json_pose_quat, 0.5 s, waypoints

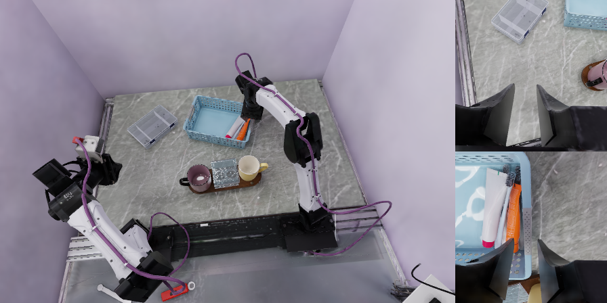R 444 -148 111, 35 -12 -93, -33 -94 0, 34. L 207 347 261, 85 -21 -48, -23 -97 2, 34. Camera -148 -1 940, 47 -3 -88, -10 -100 -2
{"right": {"position": [0.444, -0.148, 0.111], "rotation": [0.031, 0.968, -0.164, 0.187], "gripper": 0.034}, "left": {"position": [0.207, 0.347, 0.261], "rotation": [0.068, 0.854, -0.097, 0.507], "gripper": 0.034}}

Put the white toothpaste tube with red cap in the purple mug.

{"right": {"position": [0.448, -0.149, 0.085], "rotation": [0.032, 0.969, -0.164, 0.180]}, "left": {"position": [0.208, 0.347, 0.261], "rotation": [0.067, 0.853, -0.100, 0.508]}}
